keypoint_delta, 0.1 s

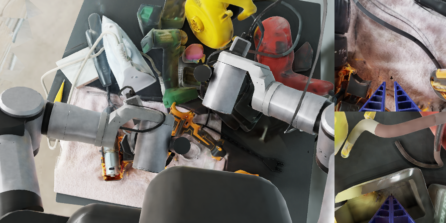R 166 1112 303, 17 92 35, 90 0 -43, 2. L -64 1111 131, -15 97 17, 93 8 35, 14. Camera 1145, 0 98 18, 100 0 0

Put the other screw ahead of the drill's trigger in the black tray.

R500500500504500498496500502 L500505500504501502496500499
